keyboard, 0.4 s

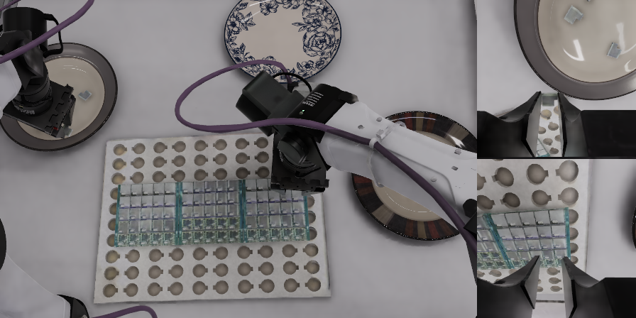R 28 777 254, -3 98 20, 99 5 -9, 27. L -360 762 366, -34 93 13, 34 -1 94, 18. Camera 854, -7 93 36, 100 8 0

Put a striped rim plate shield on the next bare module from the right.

R> d73 f10 w16 k5 e7 z2 L> d60 f4 s43 k1 e36 j1 x4
